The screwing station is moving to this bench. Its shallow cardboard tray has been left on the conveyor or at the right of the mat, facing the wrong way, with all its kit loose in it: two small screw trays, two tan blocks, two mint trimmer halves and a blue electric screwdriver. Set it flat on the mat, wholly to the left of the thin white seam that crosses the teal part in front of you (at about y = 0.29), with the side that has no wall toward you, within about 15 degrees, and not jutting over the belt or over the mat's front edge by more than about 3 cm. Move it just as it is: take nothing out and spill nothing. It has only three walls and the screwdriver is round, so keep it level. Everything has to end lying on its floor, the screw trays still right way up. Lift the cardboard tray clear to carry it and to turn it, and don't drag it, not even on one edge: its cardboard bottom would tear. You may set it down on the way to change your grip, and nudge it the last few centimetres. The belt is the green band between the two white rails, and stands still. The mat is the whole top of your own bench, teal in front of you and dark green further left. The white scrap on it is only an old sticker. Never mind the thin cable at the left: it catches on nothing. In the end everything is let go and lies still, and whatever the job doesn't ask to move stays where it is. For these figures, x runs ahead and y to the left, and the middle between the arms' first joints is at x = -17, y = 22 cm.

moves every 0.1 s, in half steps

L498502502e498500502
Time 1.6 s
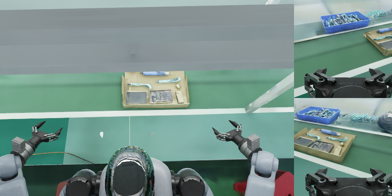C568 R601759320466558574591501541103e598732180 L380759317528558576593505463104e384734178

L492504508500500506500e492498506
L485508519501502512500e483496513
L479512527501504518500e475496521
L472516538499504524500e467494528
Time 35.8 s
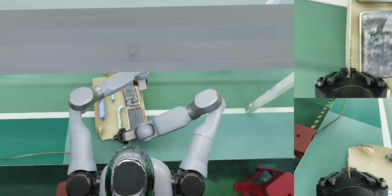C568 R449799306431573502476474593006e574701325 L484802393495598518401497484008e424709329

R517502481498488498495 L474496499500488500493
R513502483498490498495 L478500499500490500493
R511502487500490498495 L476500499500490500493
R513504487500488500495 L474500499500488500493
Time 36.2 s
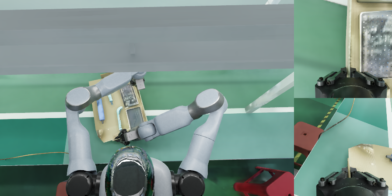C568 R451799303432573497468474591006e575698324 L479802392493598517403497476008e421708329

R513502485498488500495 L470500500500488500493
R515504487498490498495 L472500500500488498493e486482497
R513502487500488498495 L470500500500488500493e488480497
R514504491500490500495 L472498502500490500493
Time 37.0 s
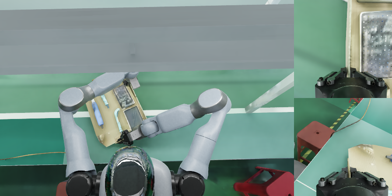C568 R455799299433573486454474585006e577694323 L468802392491598516408498461008e414705327

R514504491500488498495 L468502498498488500493e490480495
R514506493500490498495 L470500500500490500493
R512508495 L482500501500494500493
R512508495498494498495 L482502499500494500493
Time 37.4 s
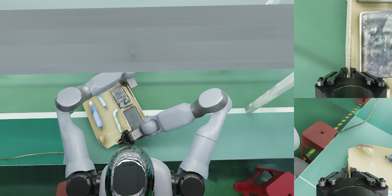C568 R456799298434573482449474582006e577693323 L464802391490598515411498455008e412703326

R514506495498490498495 L476500497500490500493
R514506495498490498495 L468500498500488500493
R514506495500490498495 L470500498500488500493e488482495
R514506495500490498495 L470502496500488500493e490480495
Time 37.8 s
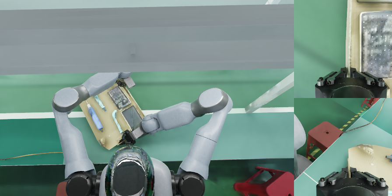C568 R458799297436573476442474578006e577691322 L459802391489598514414498448008e410701325

R514506497500490498495 L468500498500490500493
R510506497500492498495 L476502497500492500493
R510506497500492498495 L478502497500492500493
R512506497498490498495 L474502495500490500493
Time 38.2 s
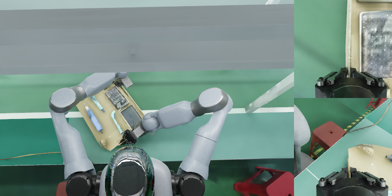C568 R460799296437573472437474574006e576690322 L454802390488598514418498443008e407700324

R512504497498490498495 L470502494500490500493
R512504497500490498495 L470502494498490500493e490482493
R512504497500490498495 L470502494498490500493e494480494
R512506499500490498495 L468500496500488500493
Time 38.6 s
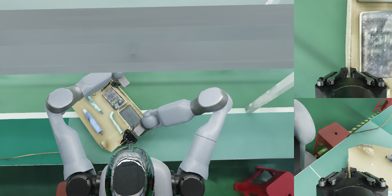C568 R461798296440573468432474569006e576689322 L448802389487598513422498437008e404698323

R512508499500492498495 L474500495500490500493
R510508499498492498495 L476502493500492500493
R510506499498492498495 L474502493500490500493
R510506499500490498495 L470502492500490500493
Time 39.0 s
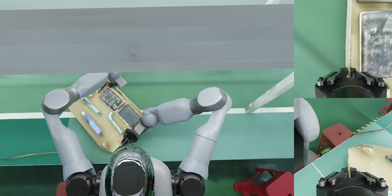C568 R462799296442573464428474564006e575689323 L444801388486598512427498432008e401697321

R512506499500490498495 L469502490500490500493e490484493
R510506499500490498495 L469502490498490500493e492482492
R510506501500490498495 L470502492500490500493
R512506501500492498495 L471502492500490500493
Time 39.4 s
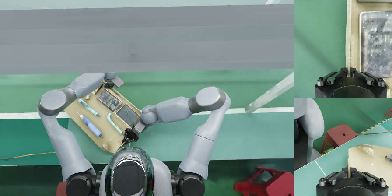C568 R464799296445573460423474559006e573688323 L438801386485598511432498427008e399695319

R510506501500492498495 L473502489500490500493
R510504501500490498495 L473502489498490500493
R508504502500490498495 L469502488498490500493
R508506502500490498495 L469502488500490500493
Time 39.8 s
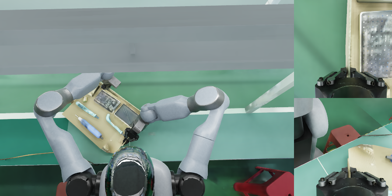C568 R465799296448573456419474553006e572688323 L433801384485598510437498423008e395694317

R508506502498490498495 L469502488500490500493
R508504502498492498495 L471504488498490500493e491486490
R508506502500492500495 L473502487498490500493e494484492
R506506502500492500495e502514504 L471500488500490500493
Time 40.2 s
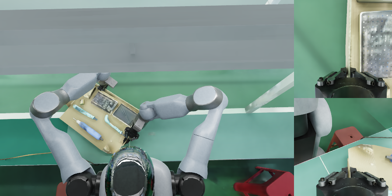C568 R466799296450573453416474548006e571688324 L428801382484598509442498418008e393693315

R506506500500492498495 L473502485500490500493
R506506500498492498495 L473504483498490500493
R506504500498490498495 L473502485498490500493
R506504500500490498495 L471502484500490500493
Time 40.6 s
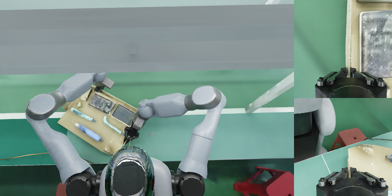C568 R466799296454573449413474542006e570690325 L423801380483598508448498415008e389692313

R506506500500492498495e500514504 L473502483500490500493
R506506500500492498495e502518504 L473502485500492500493
R504504502498492498495 L473502483498492500493
R504504502498492498495 L473502483498490500493
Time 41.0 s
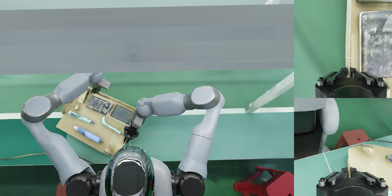C568 R467799297457573447410474536006e569692325 L418801377482598507453498412008e386692310

R504506500500492498495 L473504481500490500493
R506506500500492498495 L475504479500490500493e487488485
R504504500500490500495e500520504 L475504479500490500493e489486487
R504504502500492500495e502524504 L473502483500492500493
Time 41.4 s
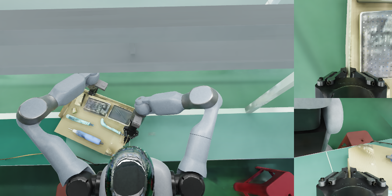C568 R467799297461573444408474530006e567693326 L413801374482598506460498409008e383690307

R502502500498492500495 L473502483498492498493
R504504500498492498495 L475502481498492500493
R504506500498492498495 L475502479500490500493
R504506498498492498495e500524504 L477504477500490500493
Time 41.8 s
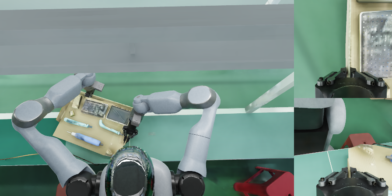C568 R467799297465573441407474524006e566695327 L409801370482598505465498406008e379690304

R502506500500492498495e504530504 L475504479498492500493
R500504500500494498495 L477502481498492500493
R502504500500494498495 L475502479500492500493
R504506500498492498495 L475504475500490500493
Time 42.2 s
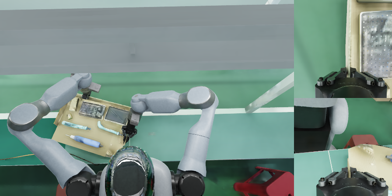C568 R467799297468573440405474519006e565699328 L404801367482598503471498404008e376690301

R504506500498492498495e500530504 L477504477498492500493
R502506500500494498495e504534502 L479504479498492500493
R500506498500494500495 L479504477500492500493
R502506498498492498495 L477504475500492500493
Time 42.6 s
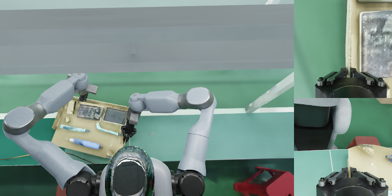C568 R467799297471573438404474513006e565703328 L400801363481598502476498403008e373690297

R502504498498492498495 L477504475498492498493
R500504498500494498495e500532502 L479502477498492498493e491490484
R502506498500494498495e506540502 L479502477500492500493e491490484
R502508498498494498495 L479504477500492500493
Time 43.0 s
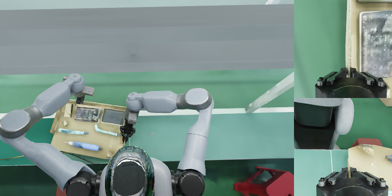C568 R466799297475573437404474508006e564707329 L396801359482598501482498402008e370689293

R502510498498494498495 L481508475500492500493
R500510498500494498495 L481508475498492500493
R500510498500492498495e496536500 L481508475498492500493
R500510498500492498495e498542500 L481508475500492500493
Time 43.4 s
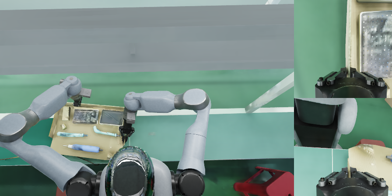C568 R466800297479574436403474502006e562710329 L392802355481598500488498401008e367689289

R498510494498494498495 L481508473498492500493
R500508496498494498495 L481508477498494500493
R500510496498494498495 L483510475500494500493
R500514496498494498495 L483512473500492500493
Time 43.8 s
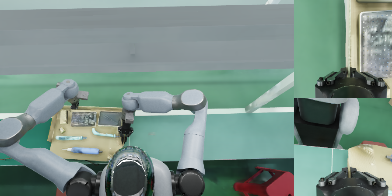C568 R465801296482573434403474497006e560714330 L389804351481598499492498400008e365690285

R500516496500494498495e492524500 L483514475498492498493
R500514498500496498495e494524500 L485512477498494498493
R502510496 L491510482e498492492
R504516498498498498495 L493512486500498500493e500492498
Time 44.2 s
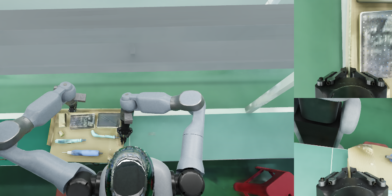C568 R464802296484573434404474494006e558717330 L386805347482598499496498400008e363690282

R504520498500496498495 L493514488500498500493
R504520496 L493518484498496500493
R504518496498498498495 L493518484
R504518496498498498495 L493518484498496500493
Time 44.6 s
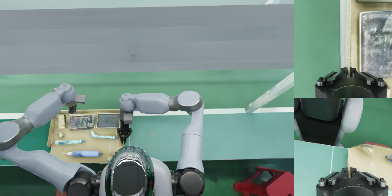C568 R464805296485573433404473492006e557718330 L385807346482598498498498400008e363691282

R504518498 L493516486
R504514498 L495512488
R504516498 L497512490
R506518500500498496495 L500516492
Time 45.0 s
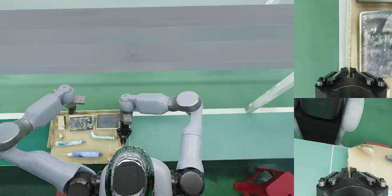C568 R464807296486573433404474491006e556720330 L384809345481598498499498400008e362691281

R506518500 L500516492500498498493
R506516500 L500514492
R506516498 L500514494e506492508
R506516498 L502514494e509490510
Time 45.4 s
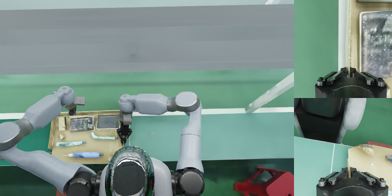C568 R464809296487573433404474490006e554721330 L384811344482598499500499400008e362691281

R504516498 L500510496
R504516498 L500512496
R506516498 L502514496
R506516498502502498495 L502514496
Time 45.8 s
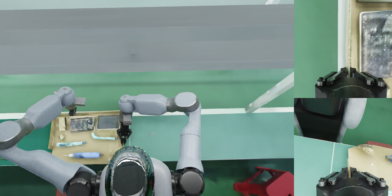C568 R464810296487574434404474491006e554722330 L384813344482598499500499400008e363691282

R506518498 L502512496
R506516498 L502514494500500500493
R506514498 L502512496
R506510498 L502508496
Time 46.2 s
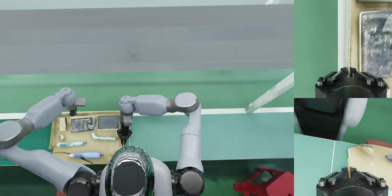C568 R464812296487574434404474491006e554722330 L384814344482598499499499400008e363692283

R504506498 L502504496
R504506498 L500504496
R504506498 L500504496
R504506498 L500504496e504492504
R504504498 L500504496
R504502498 L500502496
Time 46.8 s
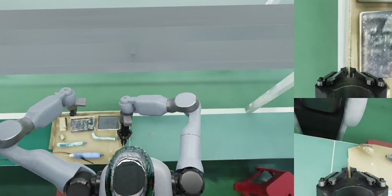C568 R464813295487574434404475491006e554723330 L384815344482598499500499400008e363691283

R504502498 L500502496
R504502498 L500502496
R504502498 L500502496
R504502498
R504502498
R504502500500498498522 L500502498500500500514
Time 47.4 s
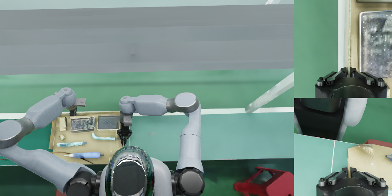C568 R464813295487574434404475491007e554723330 L384815344482598499500499400009e363691283

R504502500500498498522 L500502498500500500513
R502502500500500500518 L502502498500500500511
R500500502500500500506 L504498504
L502496506
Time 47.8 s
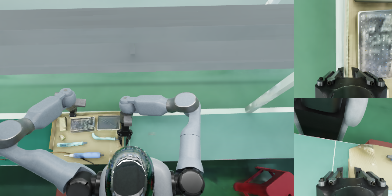C568 R465813295487574434404475491027e554723330 L384815343482598498500498400020e363691283

L502496506
L500498504
hold
R502484502 L500482502
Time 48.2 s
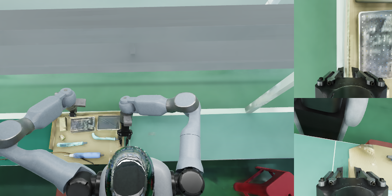C568 R465813295488574434403476491027e554722330 L384814344482598499500499400020e363690283

R506470506 L502466502
R511438511 L502436500
R515414515 L502414498
R513400515502500502531 L502398502500500500538
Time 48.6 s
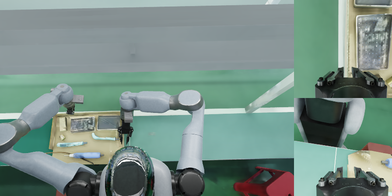C568 R467799297488574433403476491031e558714330 L384800344482598499500499400025e362686278

R511400511502500502531 L502398500500500500538
R506420506502500500523 L502420500502500498528
R502442504502500500507 L502442500502500498509
R502472500 L498474496e510474495
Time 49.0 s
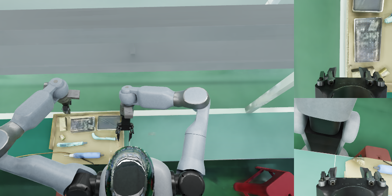C568 R468785298487574434404475491058e561706329 L385786344483599499500499400057e362681273

R500490500 L498492500e510478505
L496502498
hold
hold
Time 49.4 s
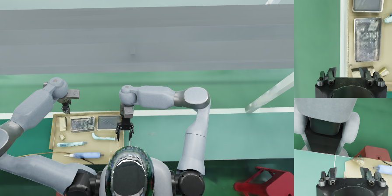C568 R468785298487574434404475491058e561705329 L385785344483599500500500400057e363679273

hold
hold
hold
hold
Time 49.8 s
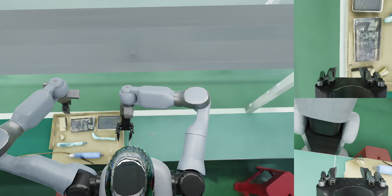C568 R468785298487574434403475491058e561705329 L385785344483599499500499400057e363679273

hold
hold
hold
hold
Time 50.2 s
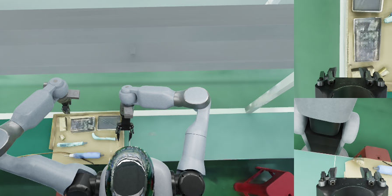C568 R468785298487574434403475491058e561705329 L385785344483599499500499400057e363679273

hold
hold
hold
hold
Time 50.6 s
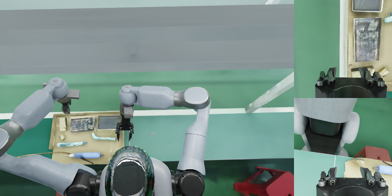C568 R468785298487574434403475491058e561705329 L385785344483599499500499400057e363679273

done
